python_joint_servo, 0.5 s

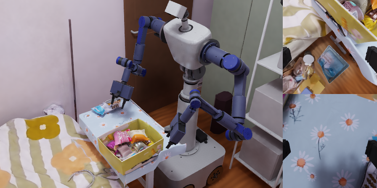R joints -57 95 63 -113 -1 98 8, 489 -103 147, 48 18 -86, 34 -94 0, 81. L joints 34 57 -64 -110 -53 100 -1, 471 413 213, 32 -27 -91, -64 -76 0, 82. Camera 1245 1294 1315, -46 -68 -56, -83 56 0
right.servo_j([-1.003, 1.650, 1.096, -1.976, -0.017, 1.719, 0.134])
right.gripper.move(0.081)
left.servo_j([0.598, 0.995, -1.115, -1.923, -0.921, 1.751, -0.011])
left.gripper.move(0.082)

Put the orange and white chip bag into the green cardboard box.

right.servo_j([-1.260, 1.509, 1.199, -2.242, -0.164, 1.746, 0.384])
right.gripper.move(0.082)
left.servo_j([0.593, 1.000, -1.109, -1.922, -0.920, 1.754, -0.013])
